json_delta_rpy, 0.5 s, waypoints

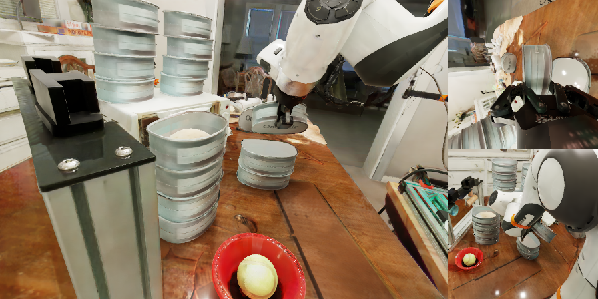R 506 -66 201, 18 -72 -67, -28 61 -74, 57. Camera 443 549 363, 29 -85 -44, -92 -37 10

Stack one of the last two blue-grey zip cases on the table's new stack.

{"arm": {"position": {"x": -1.6, "y": 71.1, "z": -7.6}, "rotation": {"roll": -18.1, "pitch": -11.3, "yaw": 5.7}, "grip": 0.18}}
